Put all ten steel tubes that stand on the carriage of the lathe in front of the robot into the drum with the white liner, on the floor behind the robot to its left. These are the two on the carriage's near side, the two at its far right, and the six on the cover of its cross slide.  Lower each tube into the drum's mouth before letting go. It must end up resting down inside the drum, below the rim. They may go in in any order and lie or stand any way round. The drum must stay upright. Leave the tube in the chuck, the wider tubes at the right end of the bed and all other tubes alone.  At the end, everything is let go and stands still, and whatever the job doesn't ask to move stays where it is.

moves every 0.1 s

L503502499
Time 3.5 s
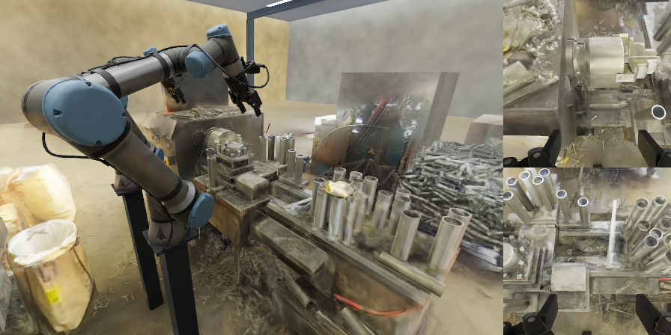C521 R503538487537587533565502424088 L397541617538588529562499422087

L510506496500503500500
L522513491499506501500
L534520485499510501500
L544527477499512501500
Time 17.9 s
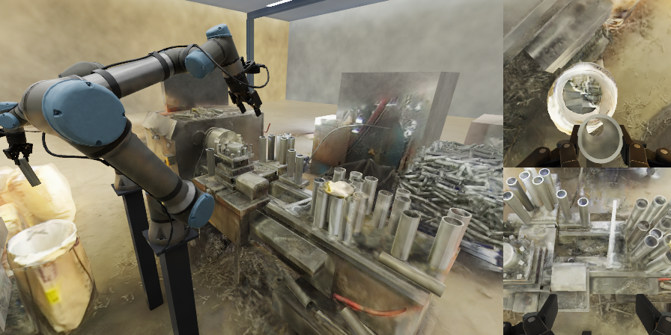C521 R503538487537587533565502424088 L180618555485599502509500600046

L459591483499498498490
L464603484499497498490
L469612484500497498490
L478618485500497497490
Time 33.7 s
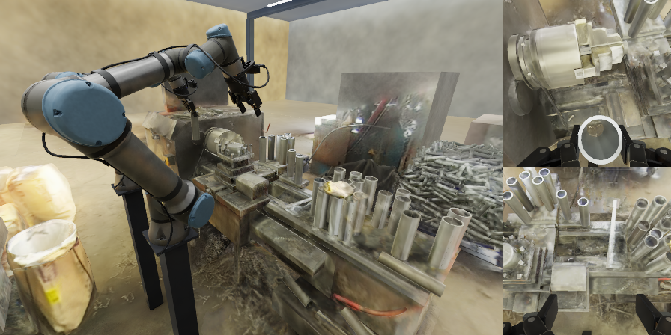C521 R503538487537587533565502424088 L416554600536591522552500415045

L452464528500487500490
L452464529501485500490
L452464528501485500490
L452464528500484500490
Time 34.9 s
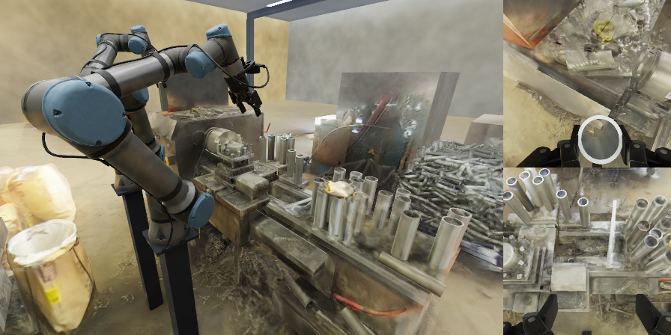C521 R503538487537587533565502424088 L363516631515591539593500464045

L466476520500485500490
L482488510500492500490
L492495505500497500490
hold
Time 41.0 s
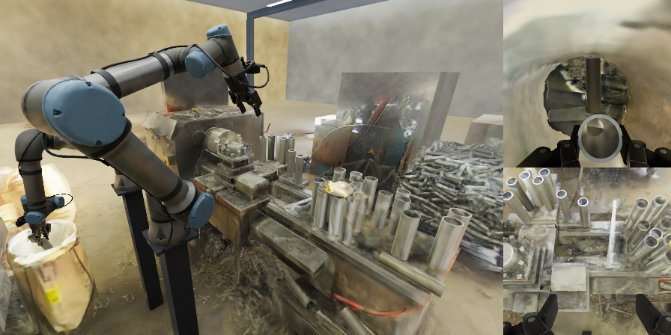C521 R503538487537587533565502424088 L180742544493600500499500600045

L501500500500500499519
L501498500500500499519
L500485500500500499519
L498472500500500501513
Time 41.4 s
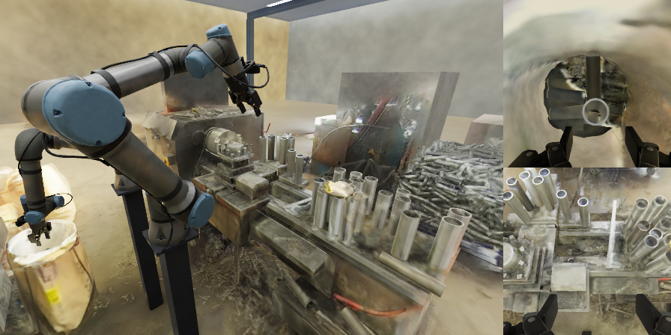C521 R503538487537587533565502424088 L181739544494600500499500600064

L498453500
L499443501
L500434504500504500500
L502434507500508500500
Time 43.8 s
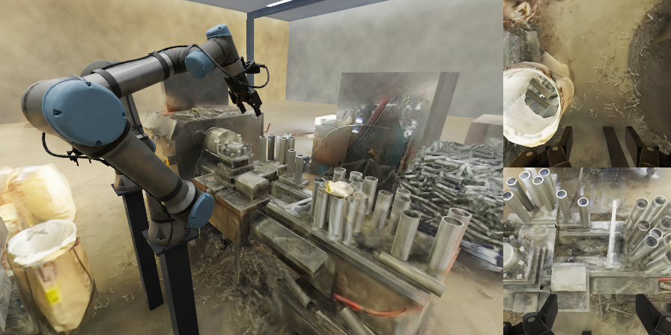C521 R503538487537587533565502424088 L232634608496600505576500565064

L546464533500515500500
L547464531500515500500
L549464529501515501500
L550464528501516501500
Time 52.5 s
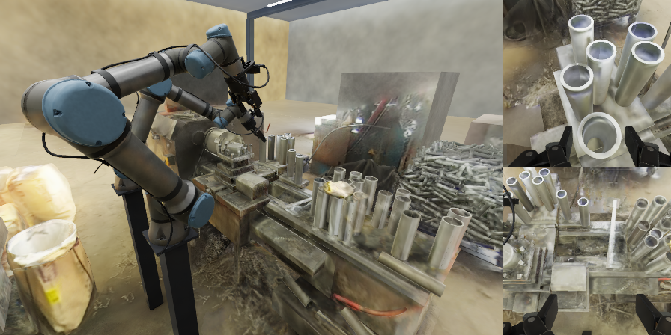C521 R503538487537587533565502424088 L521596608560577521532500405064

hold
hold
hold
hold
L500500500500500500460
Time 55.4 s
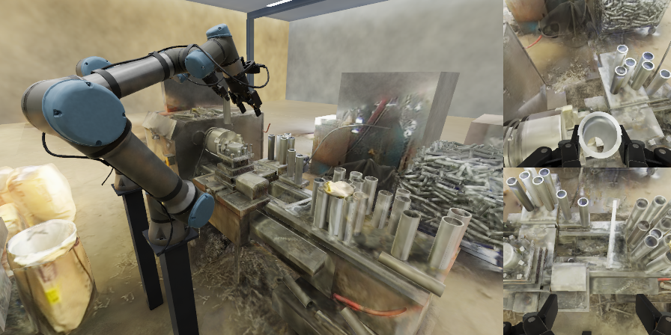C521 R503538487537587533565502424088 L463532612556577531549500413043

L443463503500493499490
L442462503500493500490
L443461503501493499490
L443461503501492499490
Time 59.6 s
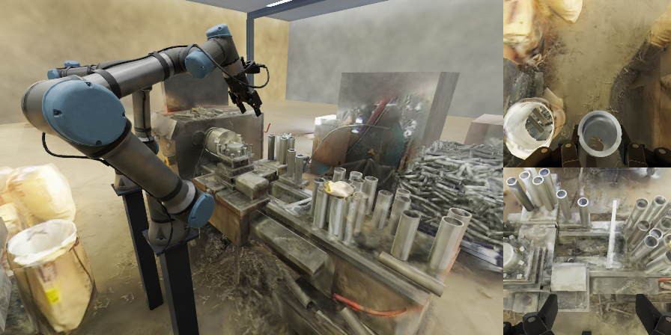C521 R503538487537587533565502424088 L226565625480595522564496576043

L441544427496478496490
L456540429496481496490
L460541422496479496490
L453554396495474495490
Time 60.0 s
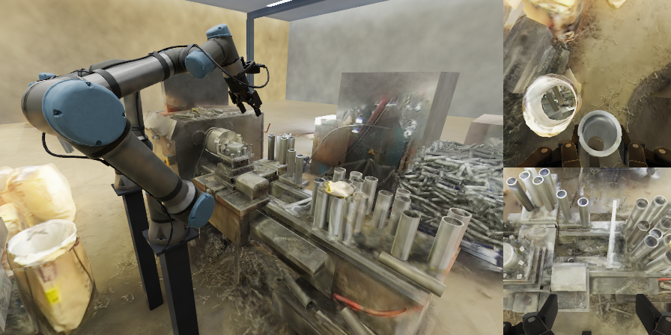C521 R503538487537587533565502424088 L209579600480597512543498590043

L469546411497478496490
L480537427497482496490
L489527446498487497490
L494517467499492498490
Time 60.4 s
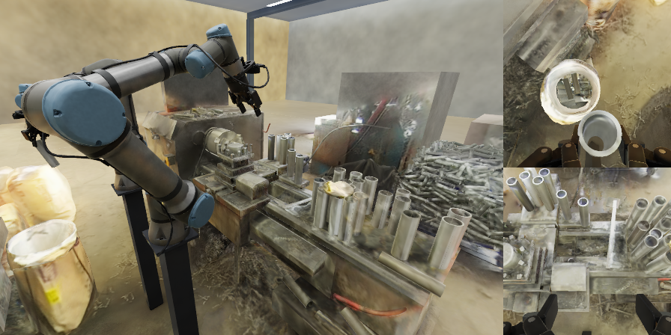C521 R503538487537587533565502424088 L199594570482598504519500598043

L498508485500497499490
L500503496
L501502499
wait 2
L498504499
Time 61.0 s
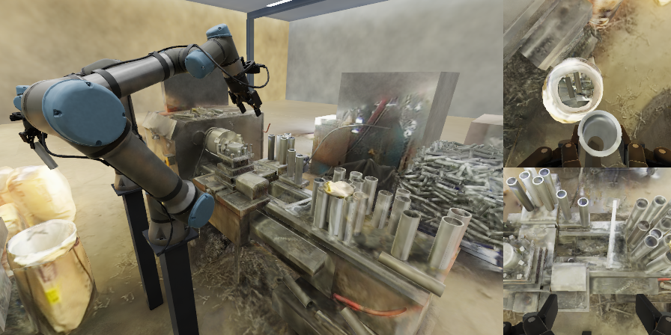C521 R503538487537587533565502424088 L199595568483598503518500598043

L490512497500499499490
L478524493
L467537489499498500490
L459551486499497500490
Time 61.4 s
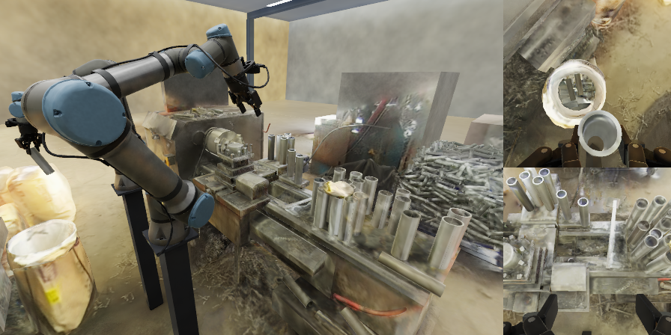C521 R503538487537587533565502424088 L191605565483599503516500599043

L454565483500497500490
L452578480500497500490
L454590478500497500490
L458600478500496500490
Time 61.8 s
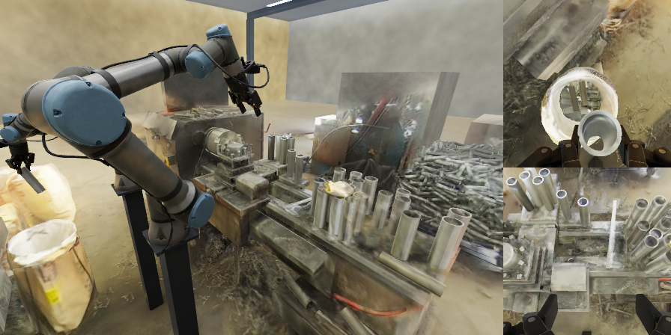C521 R503538487537587533565502424088 L174634558483599502512500599043

L465609476500495500490
L474615477500496500490
L485620478500496500490
L495620480500496500490
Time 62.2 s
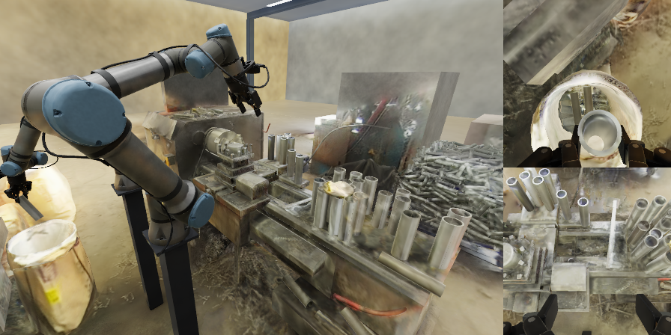C521 R503538487537587533565502424088 L165677550483599501507500600043

L505618483500496500490
L513612485500496500490
L521604488500496500490
L526592491500497500490
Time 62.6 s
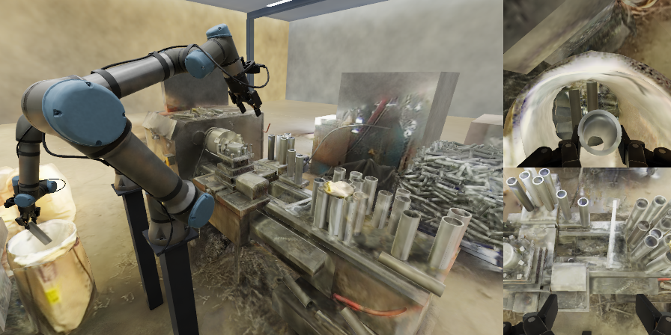C521 R503538487537587533565502424088 L170717545483598501502500600043

L527578494500497500490
L525563496
L520547497
L513528498
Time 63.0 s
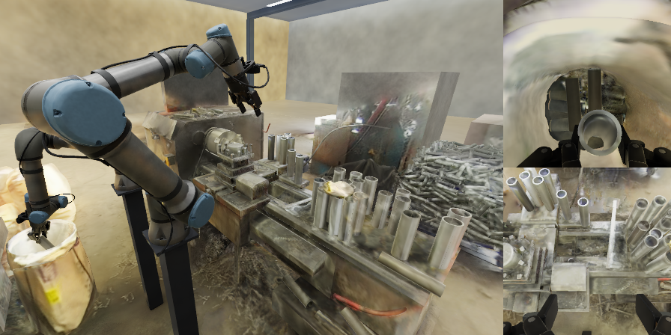C521 R503538487537587533565502424088 L178737544483598500500500600043

L506512499
L501503500
hold
hold
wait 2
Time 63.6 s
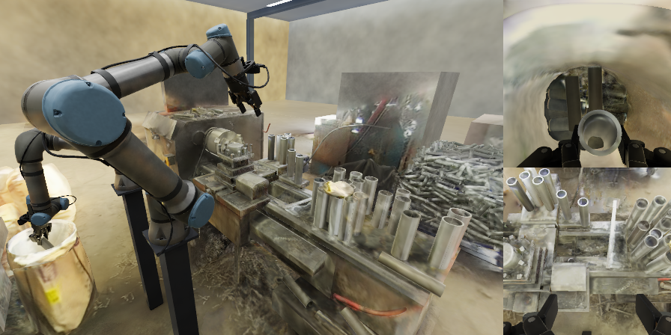C521 R503538487537587533565502424088 L180740544483598500500500600043

L500499500500499500521
L500497500500499500521
L500485500500499500521
L500472500500500500513
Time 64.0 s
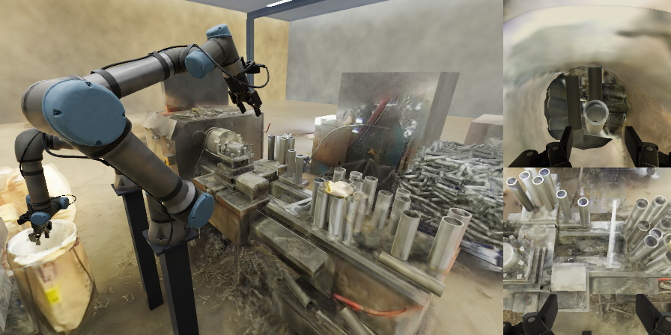C521 R503538487537587533565502424088 L180738544483598500499500600064

L500453500
L500443500
L501435504500505500500
L503435508500509500500
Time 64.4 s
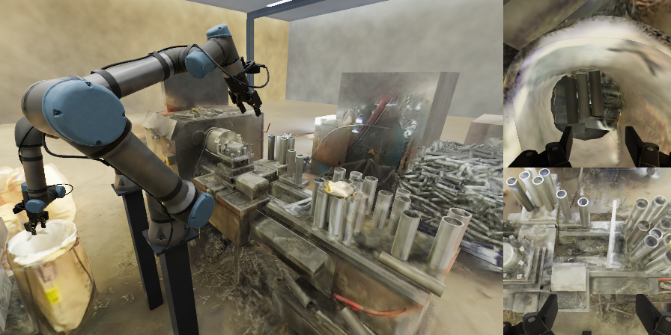C521 R503538487537587533565502424088 L180718544483598501502500600064

L507436516500512500500
L510438522500512500500
L514440529500512500500
L516442532500512500500
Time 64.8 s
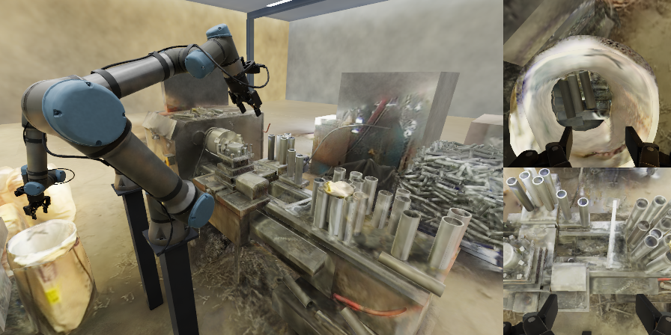C521 R503538487537587533565502424088 L184696552483599503517500598064

L519446535500512500500
L520448537500513500500
L523451539500513500500
L525452541500513500500
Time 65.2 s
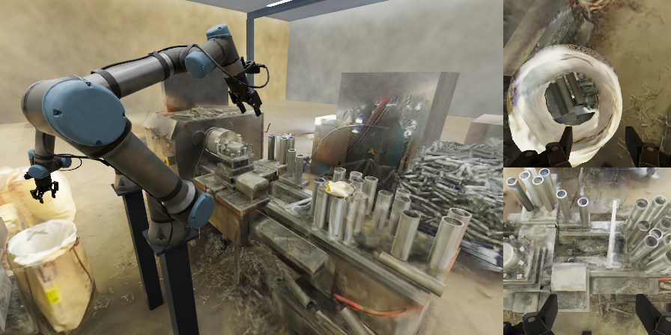C521 R503538487537587533565502424088 L192677566484599506533500594064

L529455541500513500500
L530456541500513500500
L532458541500513500500
L533459541500514500500
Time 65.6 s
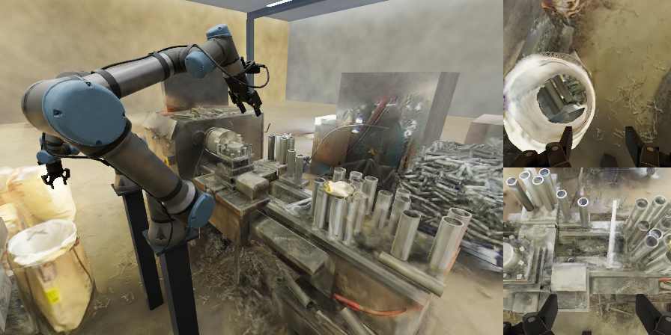C521 R503538487537587533565502424088 L203661581485599509548500588064

L535460541500514500500
L536460540500514500500
L538461539500514500500
L540462538500514501500
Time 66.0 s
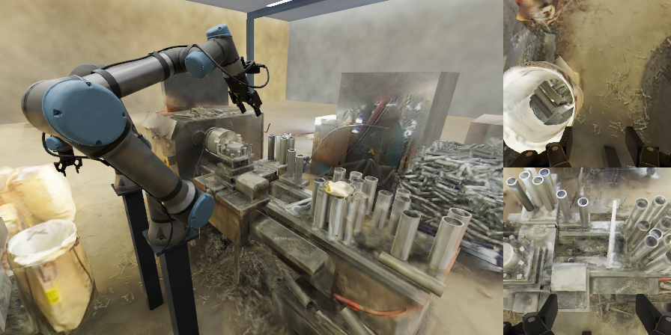C521 R503538487537587533565502424088 L216647595487599511563500578064

L542462537500514501500
L543463536500514500500
L544463535500515500500
L545464534500515500500
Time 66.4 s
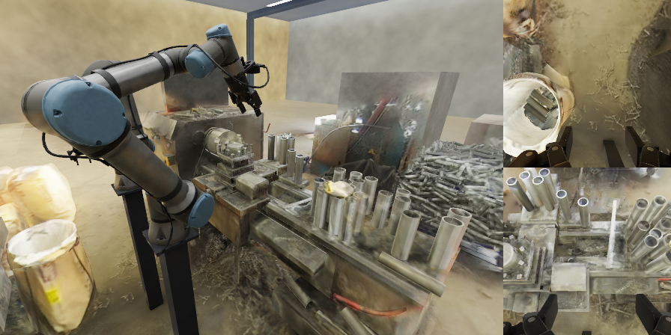C521 R503538487537587533565502424088 L231633609489598513576500565064

L547464532500516500500
L548464530500515500500
L549464528500516500500
L550465527501515501500
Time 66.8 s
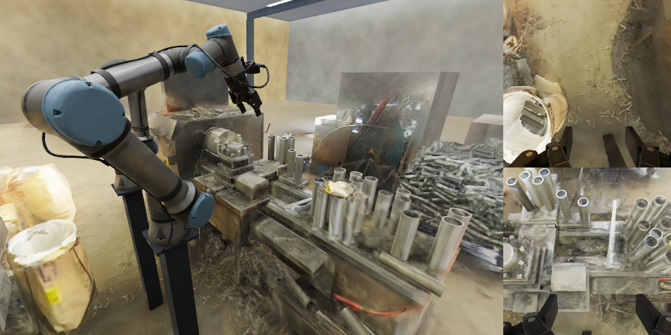C521 R503538487537587533565502424088 L249620620491598515587500549064

L551465525502516501500
L551464525503516501500
L553465522504517501500
L553464521505516502500
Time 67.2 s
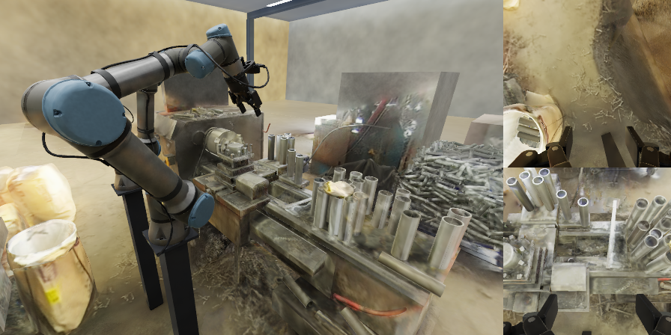C521 R503538487537587533565502424088 L268607628494598521595500530064

L554464518506516502500
L555466516506517501500
L555466514507517501500
L555465513508517501500
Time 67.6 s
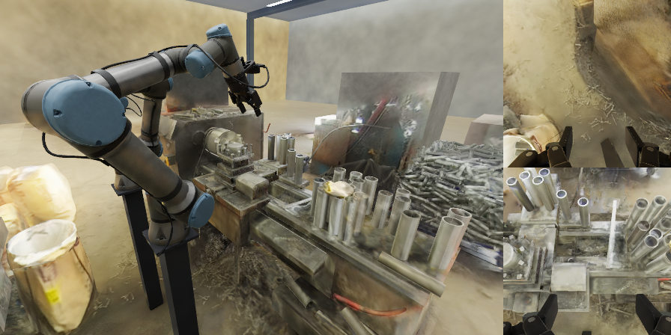C521 R503538487537587533565502424088 L288595634498595530600500509064

L556464511509517501500
L556464509510518500500
L557464507510518500500
L557464506510518499500
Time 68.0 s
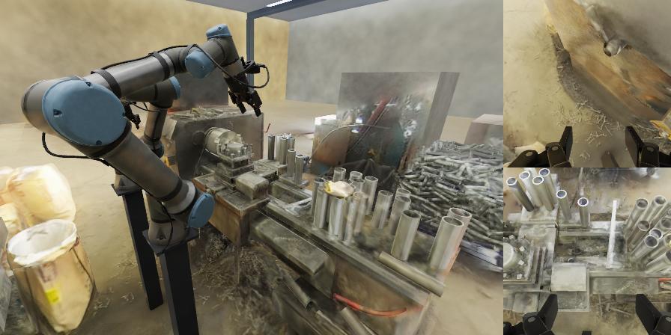C521 R503538487537587533565502424088 L308582637506591541599500487064

L558464503509518499500
L557464502509518498500
L557465499509518497500
L557465498509518497500
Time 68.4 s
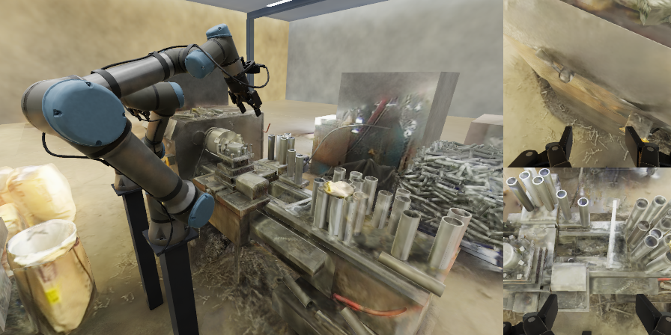C521 R503538487537587533565502424088 L329569638519585548594500465064

L558465496509519496500
L558464496508519496500
L558464494508519496500
L558465493507519496500
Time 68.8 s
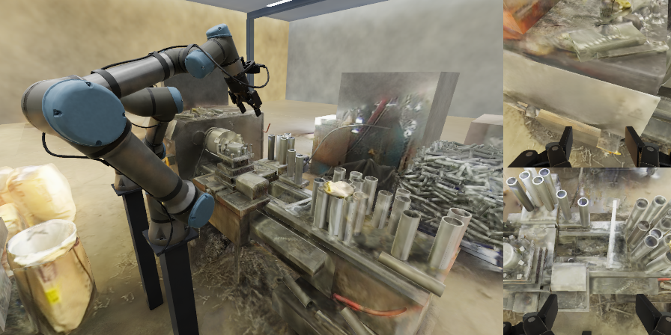C521 R503538487537587533565502424088 L350556636535579551582500443064

L558465493506520496500
L557465493505520496500
L557465493504520496500
L557466493503520496500
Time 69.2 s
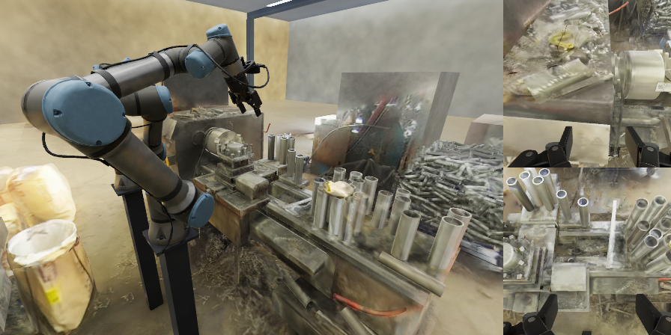C521 R503538487537587533565502424088 L371543634551574545565500424064

L557466494502520496500
L557466494502520497500
L548471494501517498500
L540476496501514499500
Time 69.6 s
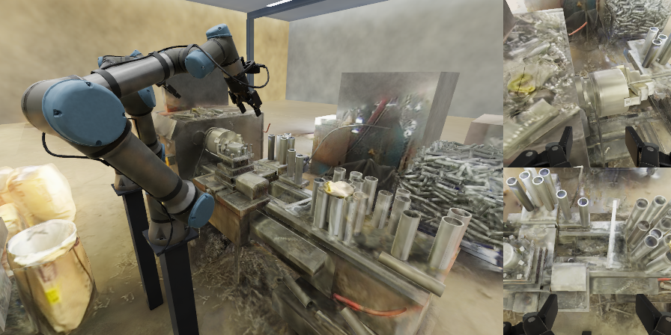C521 R503538487537587533565502424088 L390531631563571532546500411064

L521488498500507500500
L509495499
hold
hold
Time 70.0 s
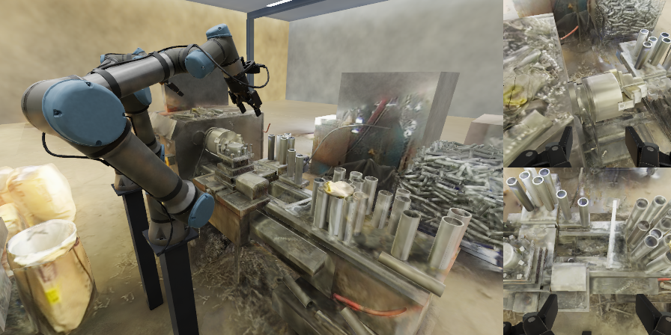C521 R503538487537587533565502424088 L394529631564571530542500409064

hold
L502500502
L506500507499501501500
L514502515497503502500
L523505524496504504500
L536510532496505505500
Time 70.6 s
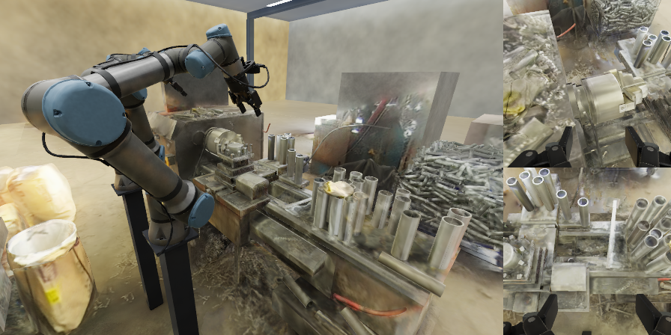C521 R503538487537587533565502424088 L400530637563574525539499408064

L551514538496505506500
L568521540497505506500
L586527538498504506500
L605535532499504505500
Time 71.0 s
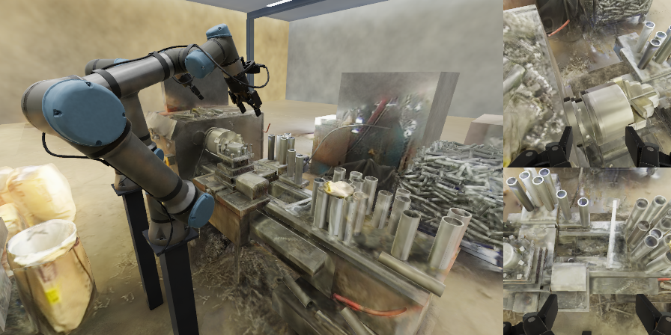C521 R503538487537587533565502424088 L426538651558579519533498406064

L623543521499504504500
L635550505500504503500
L643556486501503501500
L643559468502502499500
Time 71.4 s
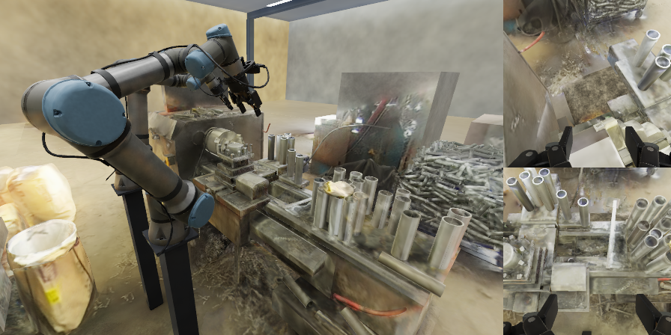C521 R503538487537587533565502424088 L469553654556581517529500404064

L590540473
L584539464501501499500
L586542454501501498500
L608555433501501497500
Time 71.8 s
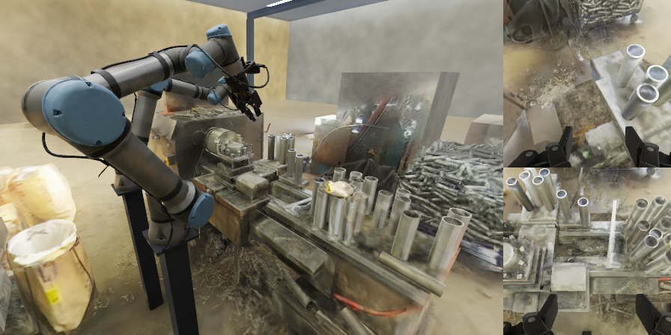C521 R503538487537587533565502424088 L511572637559579518528501404064

L585548437500501496500
L562537448500501497500
L537524467
L516511485
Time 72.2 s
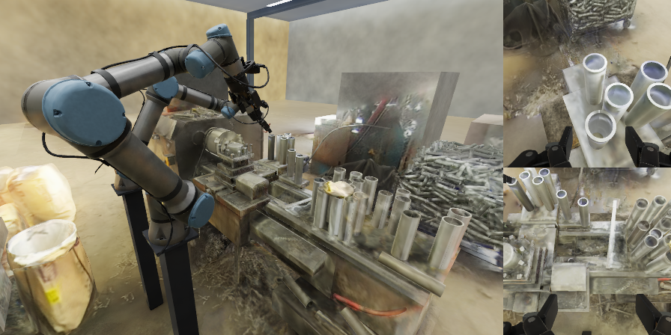C521 R503538487537587533565502424088 L531584620562577518527500404064

L504503496
hold
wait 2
L502506500
L503510501
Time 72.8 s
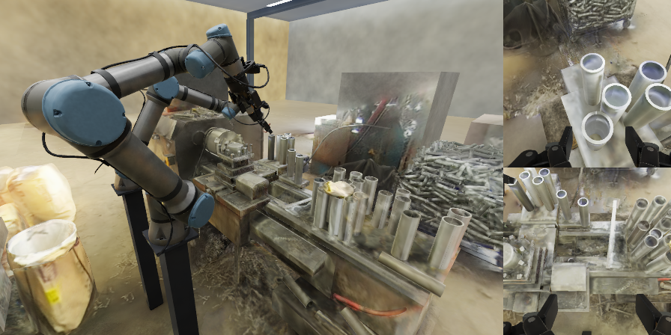C521 R503538487537587533565502424088 L532585619562577518527500404064

L504512501
L503510501
L503510501
L503508501
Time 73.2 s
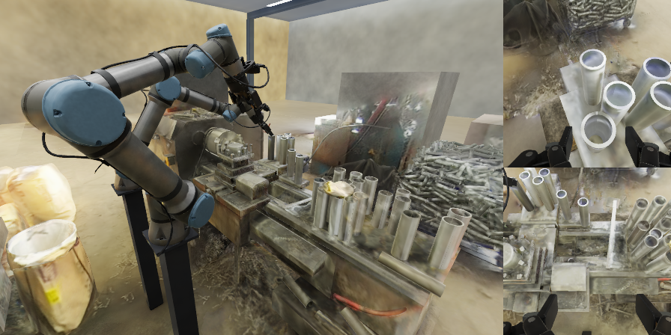C521 R503538487537587533565502424088 L534589620562577517527500404064

L503508500
L502506500
L502506500
L501506501
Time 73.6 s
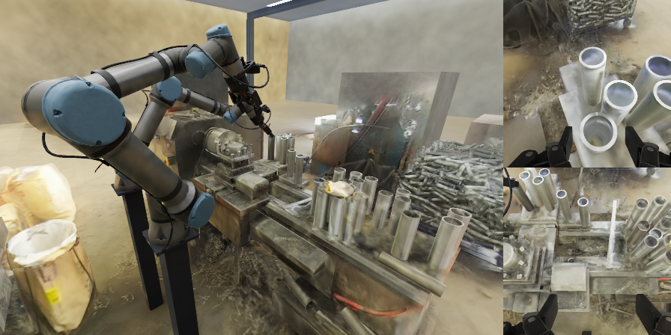C521 R503538487537587533565502424088 L534591620562577518527500404064

L501506501
L501505501
L501505500
L501505500
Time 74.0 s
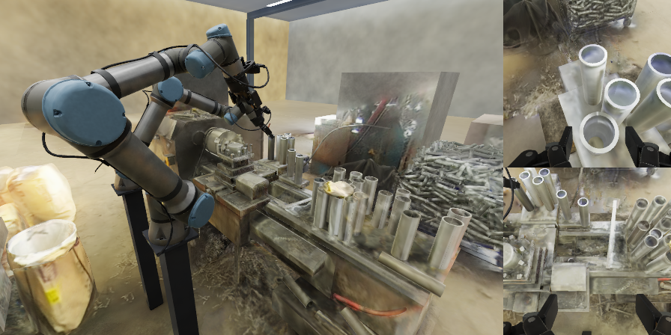C521 R503538487537587533565502424088 L535593620562577518527500404064

L501504500
L501504500
L501503500
L501503500
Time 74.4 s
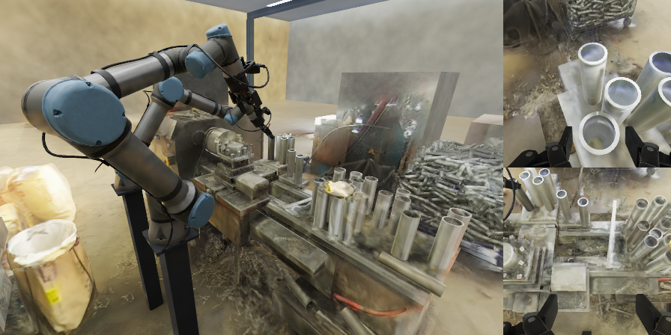C521 R503538487537587533565502424088 L535594620562577517527500404064

L501503500
L501503500
L501503500
L501503500
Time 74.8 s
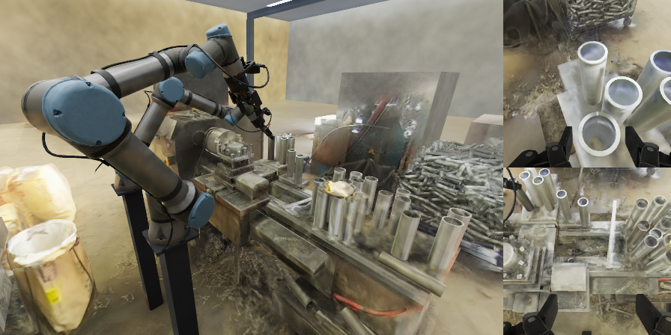C521 R503538487537587533565502424088 L536595620562577517527500404064

L501503501
L501503501
L501503501
hold
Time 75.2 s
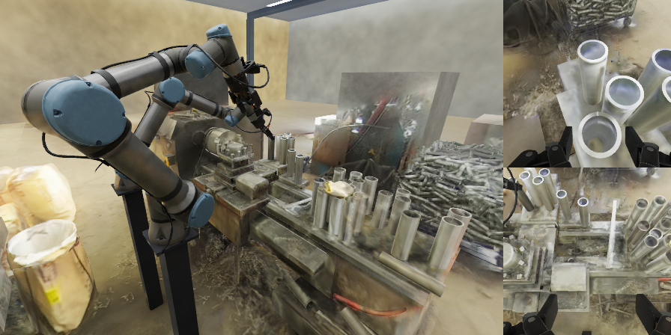C521 R503538487537587533565502424088 L536596620561577517527500404064

hold
hold
hold
L500499500500500500460
L500499500500500500460
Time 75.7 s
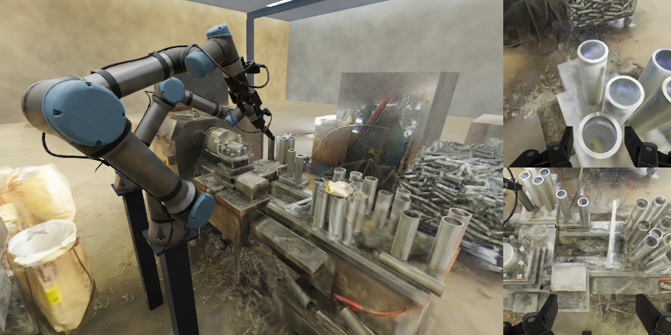C521 R503538487537587533565502424088 L536596620562577517527500404054

L500499500500500500460
L500499500500500500460
L500499500500500500460
L500499500500500500460
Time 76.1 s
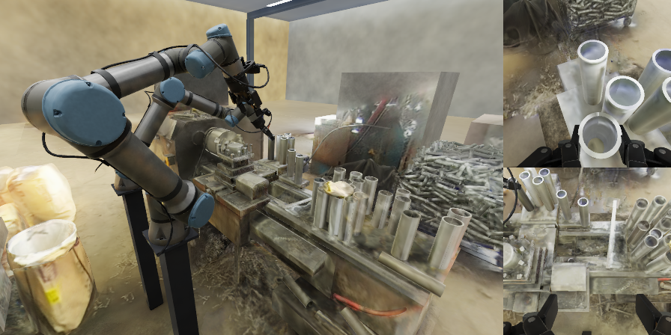C521 R503538487537587533565502424088 L536596620561577517527500404043

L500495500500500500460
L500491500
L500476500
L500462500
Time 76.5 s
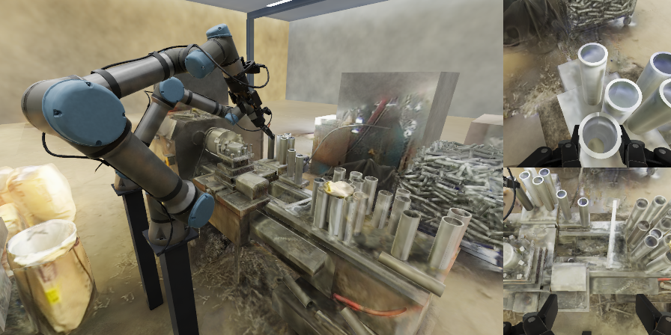C521 R503538487537587533565502424088 L536592620561577517527500404043

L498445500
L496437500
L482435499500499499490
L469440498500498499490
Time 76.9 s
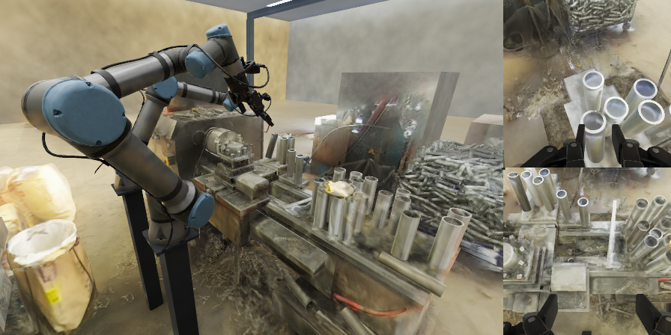C521 R503538487537587533565502424088 L532571620561577518528500404030

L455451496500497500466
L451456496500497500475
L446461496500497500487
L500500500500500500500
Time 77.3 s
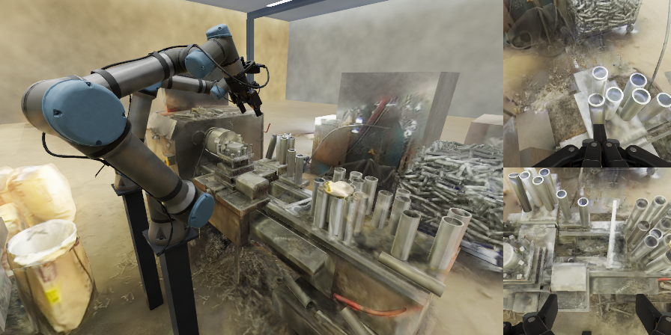C521 R503538487537587533565502424088 L516555619561577520531500405000

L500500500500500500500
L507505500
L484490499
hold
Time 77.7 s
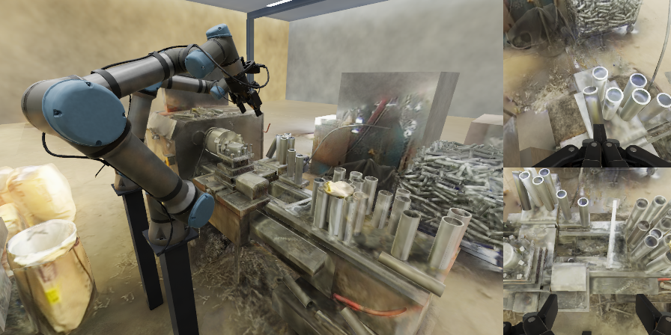C521 R503538487537587533565502424088 L517556619561577520531500405000

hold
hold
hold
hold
